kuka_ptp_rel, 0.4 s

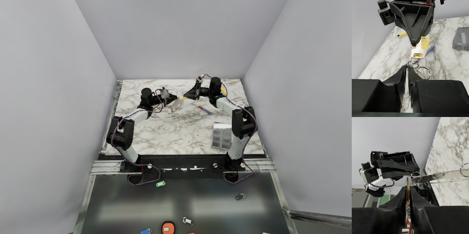R joints 15 108 74 25 -64 71, 398 -22 248, 19 98 -7, 16 -10 -98, 3. L joints -18 96 56 43 56 12, 393 44 232, 30 -95 1, -93 -29 -24, 3. Camera -169 50 952, 50 -1 -87, -1 -100 0

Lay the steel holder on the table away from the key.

R: PTP_REL {A1 0.00, A2 0.00, A3 0.00, A4 0.00, A5 -0.05, A6 -0.04}
R: GRIP(0.0)
L: PTP_REL {A1 0.12, A2 0.13, A3 0.90, A4 -1.58, A5 0.09, A6 -2.71}
L: GRIP(0.0)
